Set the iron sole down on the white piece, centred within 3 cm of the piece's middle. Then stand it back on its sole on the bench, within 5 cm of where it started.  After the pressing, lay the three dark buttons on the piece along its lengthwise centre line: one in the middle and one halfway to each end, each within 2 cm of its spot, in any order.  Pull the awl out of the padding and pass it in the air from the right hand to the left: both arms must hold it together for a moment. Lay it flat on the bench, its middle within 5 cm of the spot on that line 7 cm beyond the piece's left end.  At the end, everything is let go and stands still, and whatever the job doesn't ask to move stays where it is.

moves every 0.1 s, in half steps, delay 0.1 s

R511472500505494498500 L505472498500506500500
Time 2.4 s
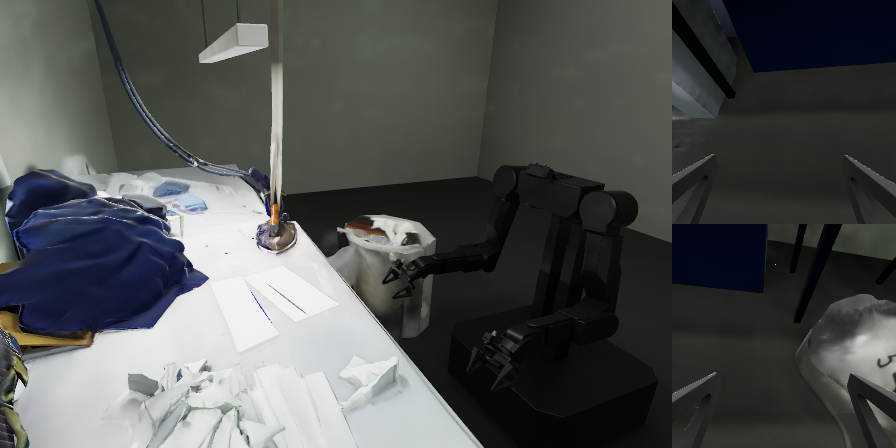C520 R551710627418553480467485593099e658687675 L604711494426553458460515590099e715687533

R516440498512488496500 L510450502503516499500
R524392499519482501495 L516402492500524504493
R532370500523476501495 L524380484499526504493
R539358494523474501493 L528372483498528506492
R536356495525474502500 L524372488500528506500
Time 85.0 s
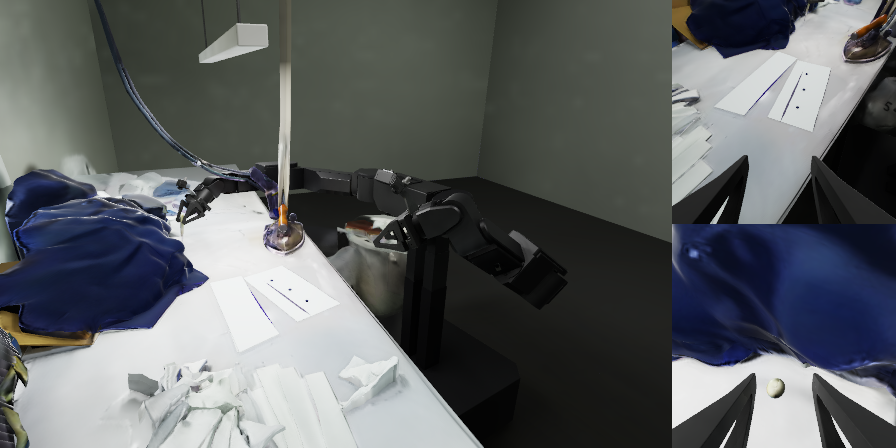C520 R362622582447558438428507569043e448589662 L522585456426550544551500586050e617600459

R502500494498500499460 L503498495
R502498494498500499460 L502496497
R503500492498498499470
R499500497500500500490
R498500499500500500491
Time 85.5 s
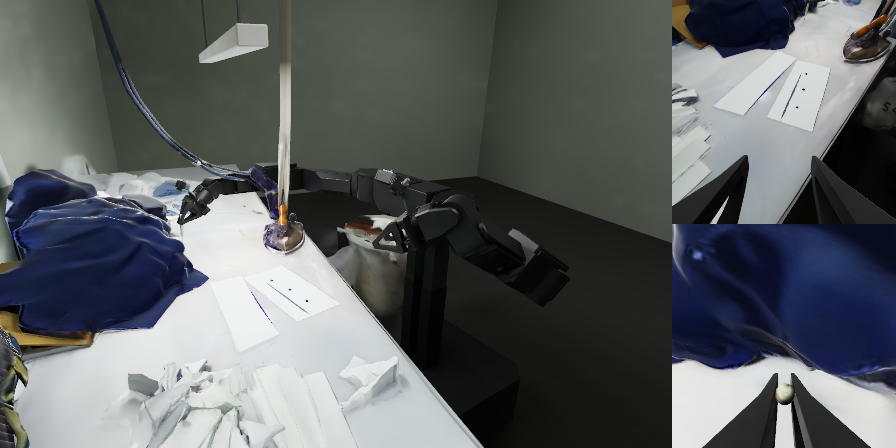C520 R363621581448558437427508568009e448589661 L523584455426551544551500586050e618599459

R499500497500500500491
R500498500500502500491
R499480504
R501462506
R504434508 L481500511
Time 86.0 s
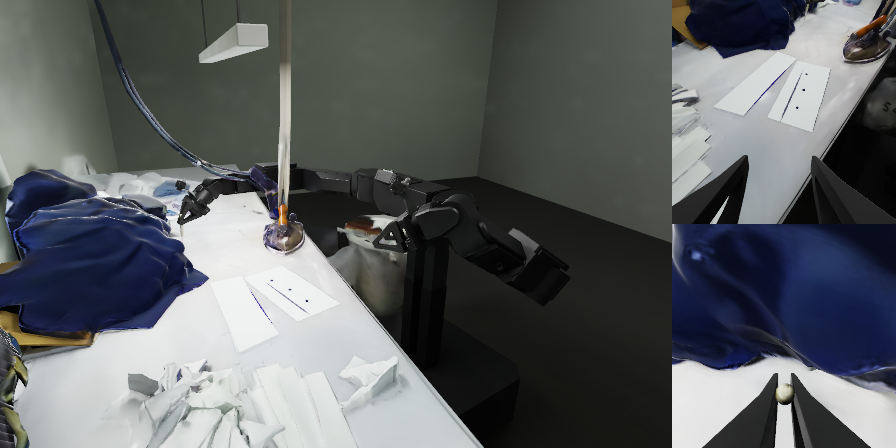C520 R363621581448559438428509569009e448589661 L523584455426551543550500586050e617598459

R507412512 L461504522502502501500e482490495
R517392499495496504491e510478514 L445510535499506502500e468492490
R527398485493492503491e507484512 L435516543498510499500
R545432458497488501491 L429516551499512502500
R558448438497486501491 L429514551499510502500
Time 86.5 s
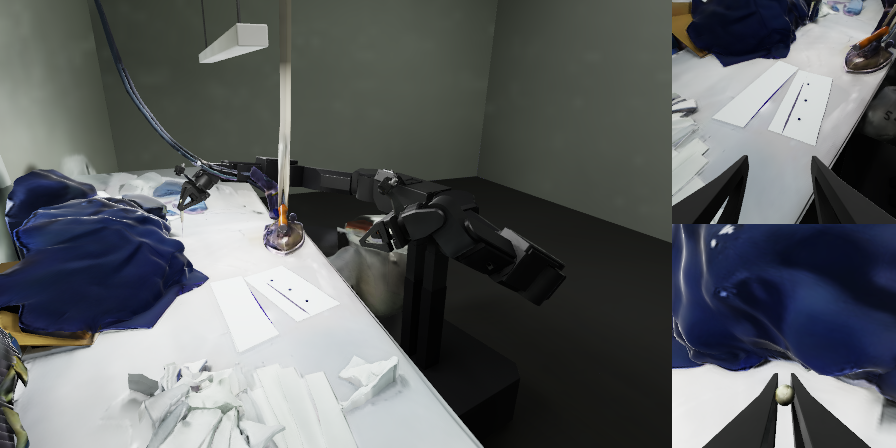C520 R366607582450561438428511569009e449586661 L511585460424546546551499586050e611598457

R571452423496482502491 L435514550500510500500
R574458417497480501491 L435516550500510500500
R576462416497480501491 L433516549501510503500
R573462419496482499491 L435516550499510502500
R574462422497482498491 L434518548500510500500
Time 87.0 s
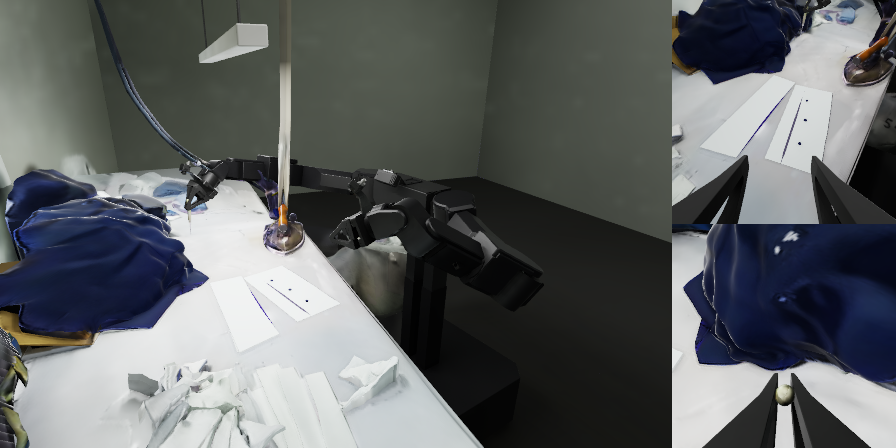C520 R377605569457562434424515564009e448585659 L497586468425544550555500583050e599600455

R574460422497480501491e491502477 L434516548502510501500
R574460422497480501491e491504474 L434516545502508501500
R574468422497482501491 L433518539502506501500
R573494426499482497491 L433518539502506501500
R575490427499482497491 L433518539502506501500
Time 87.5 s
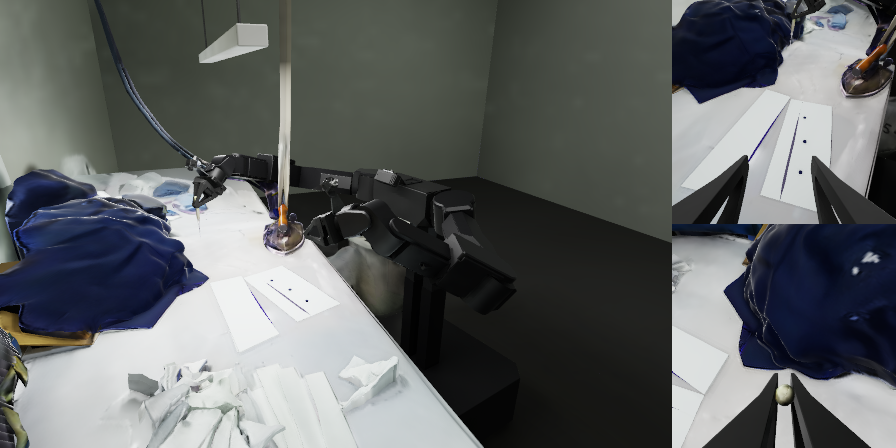C520 R390599554465561430419518556009e446585654 L482588478427541555560500580050e585602454

R574486429499482497491 L433516539502506501500
R575482427499482497491 L431516538502506501500
R577478429499482497491 L431518538502506501500
R577476429498482499491e491502460 L433516539502506501500
R576476430498482499491e490506457 L434514538502506501500
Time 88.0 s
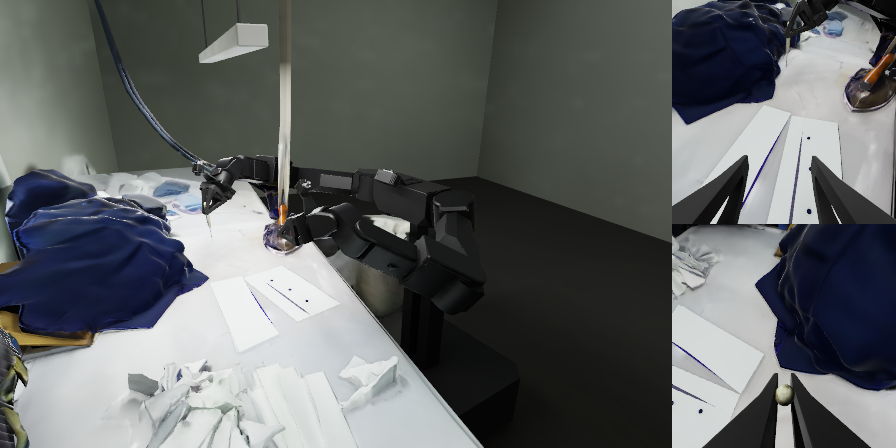C520 R404597539475563426415522548009e444584645 L465591487429538560564500577050e568604456

R574476432497482498491 L434512538502506501500
R573490434499482497491 L434510538502504501495
R574488436499484497491 L433510539502504504495
R575486435499484497491 L439510536501506503500e434512526
R578482434499482497491 L443510532502504501500
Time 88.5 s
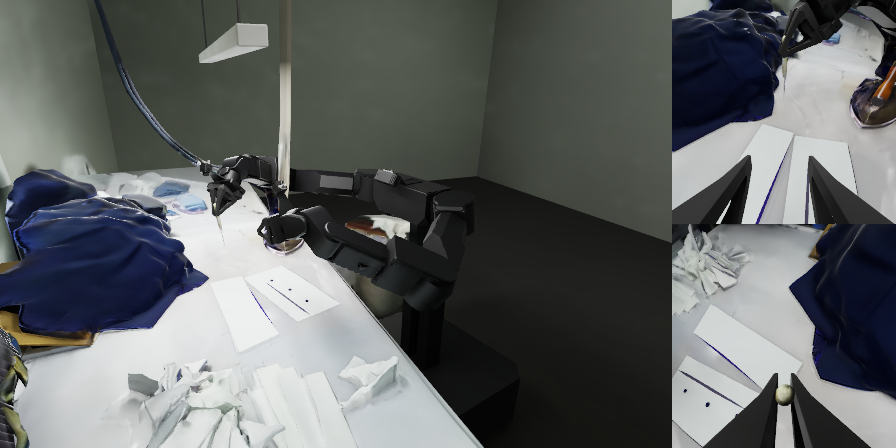C520 R416596525483564425413526541009e443584634 L450594496431535563568500574045e555605460

R577476436498482496491 L463504519
R572476440497484498491e498502448 L487506506
R550478461497488501491e499504466 L496504502
R542480466497490501491 L497504501
R541494467501490498491 L497504501
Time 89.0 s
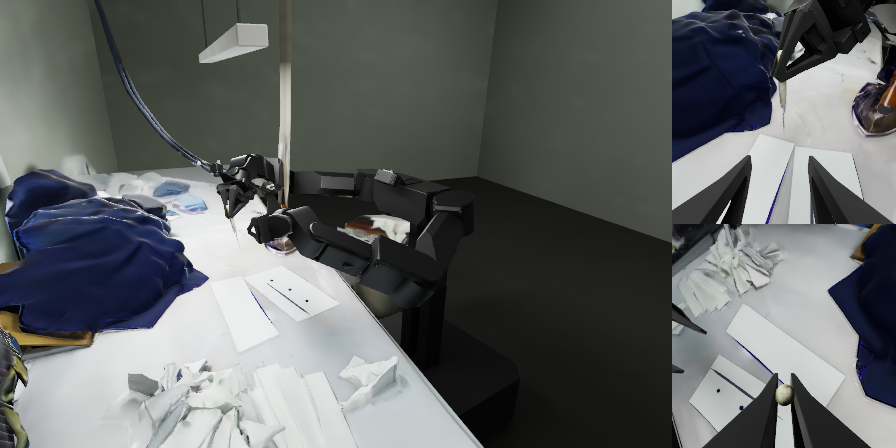C520 R426592515491563423411529534009e443584625 L447594498432534564568500573045e550606462

R543492464501490498491 L497504501
R537490470498492499491
R526486479498494499491
R522486486
R522486481498494499491
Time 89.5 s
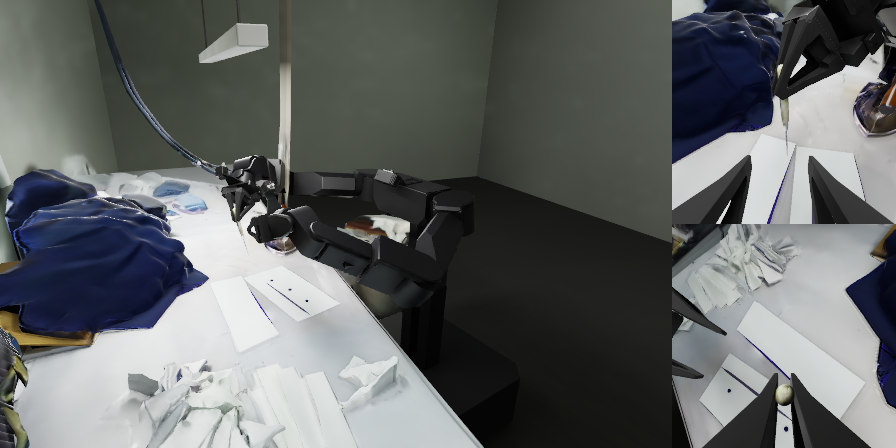C520 R432593509494564423410530531009e443584621 L447594497431534564568500573045e550606462

R525484481498494499491
R522484486
R521484487497494501491
R523484487497492501491
R519484489
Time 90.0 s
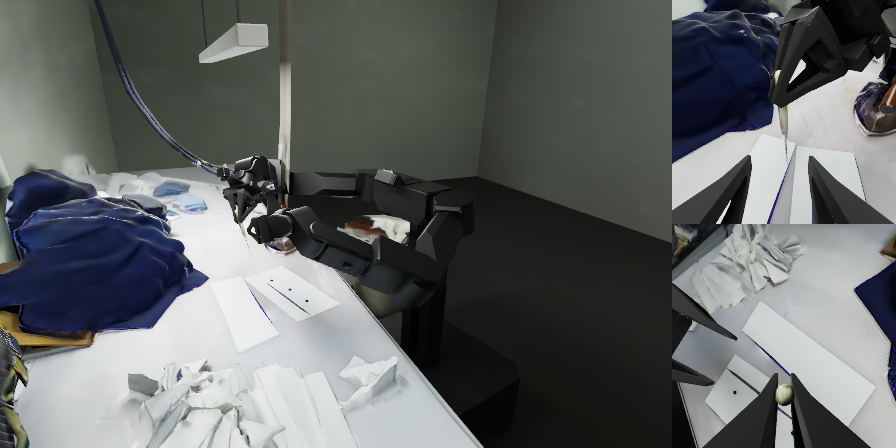C520 R434593507497564423410531529009e443584618 L447594497431535564568500573045e550606462

R516486491
R512486496
R512486496
R512486496
R512486496
R509490497
R506494499
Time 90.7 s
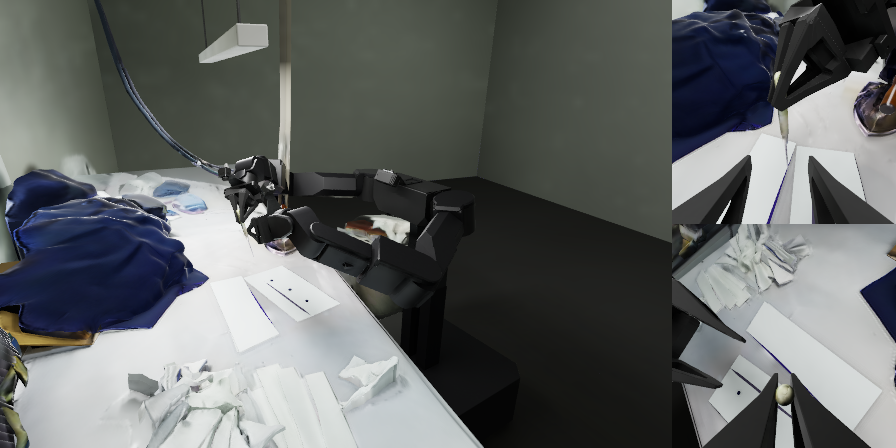C520 R436592506498563423409531528009e443584617 L447594497431535564568500573045e550606462

R506494499
R503494499
R503496499
R503494499
R503496499
R503496499
R502496501
R500496500
R500496500
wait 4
L488506514
L477512528
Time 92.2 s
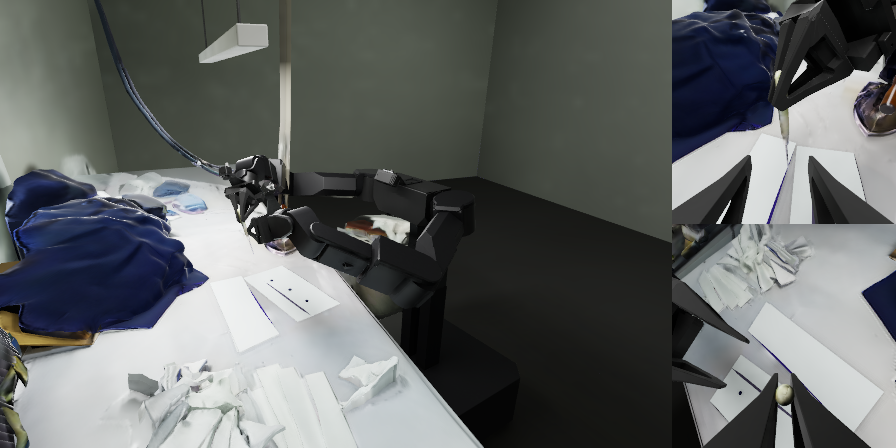C520 R436592505498563422409531528009e443583617 L447594497430535563567501574045e549607463

L483510529
L482510531
L482510524
L479510527
L482510527
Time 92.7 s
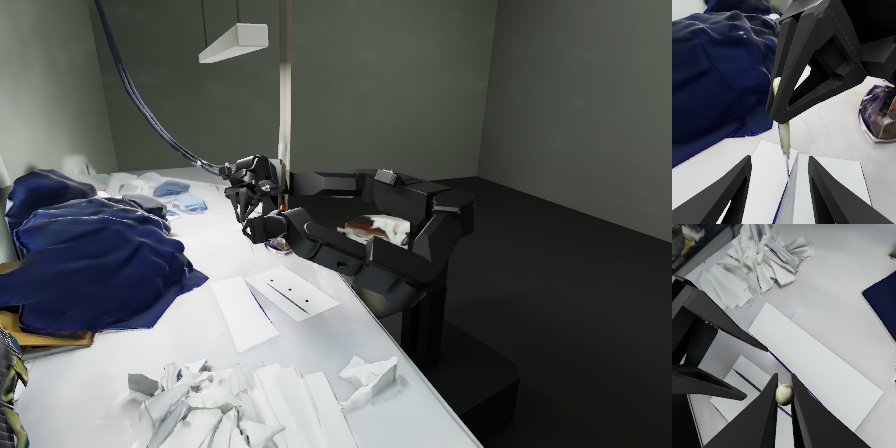C520 R436592505498563422409531528009e443583617 L442596503430534563568501574045e546608464

L485510519
L486510514
L487512516
L486510517
L487510516
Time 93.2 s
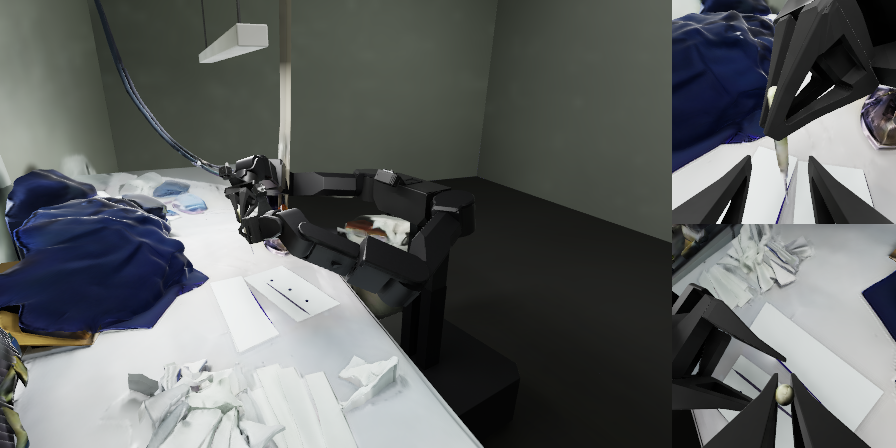C520 R436592505498563422409531528009e443583617 L439597505430533564568501574045e543608466

L488508514
L493506510
L497506508
L498506506499502497460
L498504506498502499460
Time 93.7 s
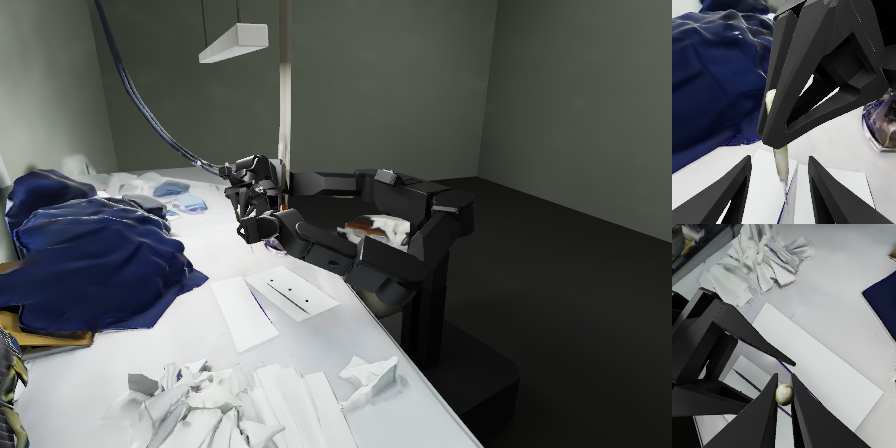C520 R436592505498563422409531528009e443583617 L438598506431533564568501573020e542608467

L497502505500502500470
L498502506501500498490
L497502505499500497491
L498502506498502499491
L499500504500502500491
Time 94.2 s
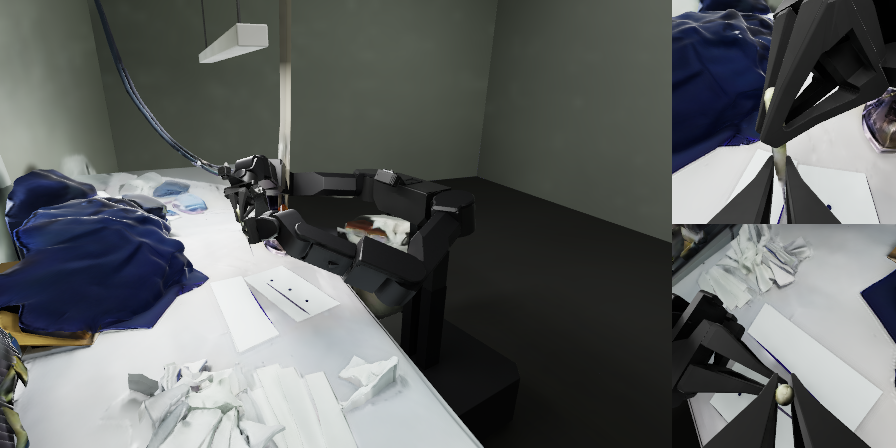C520 R435592505498563422409532528009e443583617 L438598507431533564568500574009e541608467

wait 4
R503498499500500500531
R503498499500500500531
R503498499500500500525
R499500502500500500506 L503490495
L504492493
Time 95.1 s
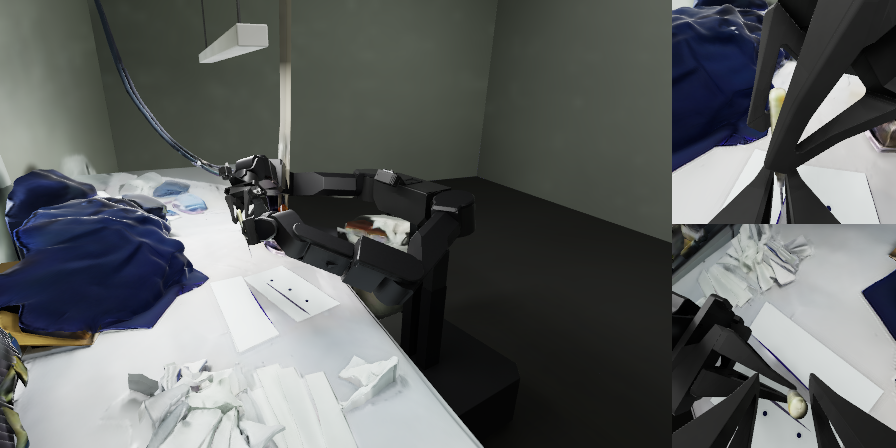C520 R436592505498563423409531528038e443583618 L437599508432535564568500573008e540608467

L503494495
L504494498
R497490515 L501494498
R498478528 L501496498
R498464542
R493456550
R495458550 L518510488496496492492
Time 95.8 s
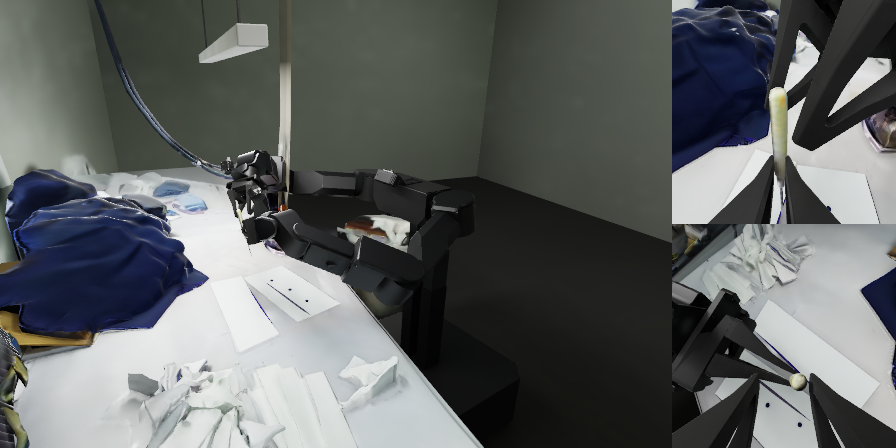C520 R437587511499563423409532527038e443581622 L437599508431534564568500573008e542608466

R497460548 L534520475491490482492
R499462545 L553528468487490477492
R497466541 L558532471485490476492
R496480524 L557532476485490476492
R498492511 L558530478485492476492
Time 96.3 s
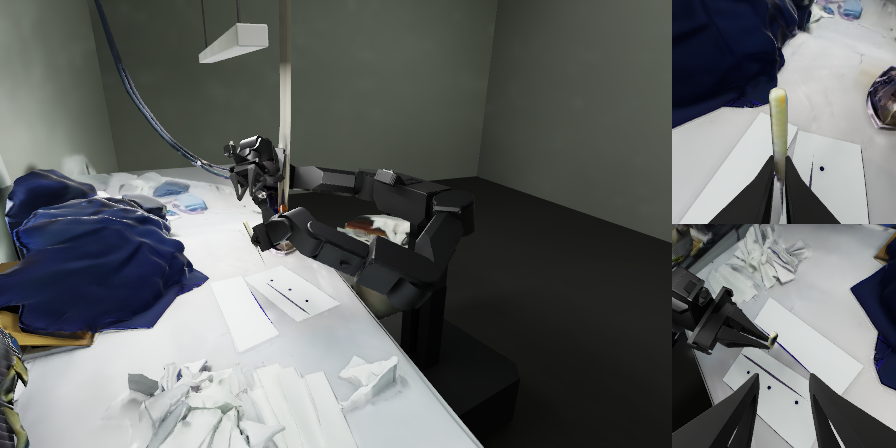C520 R437579520498563422409531527038e444579629 L448605499434553553559493581008e550607462

L557530476485492476492
L557530476485490476492
R496500502 L558526474485490476492
R496500502 L558522474483492474492
R496500502 L555520472482490476492
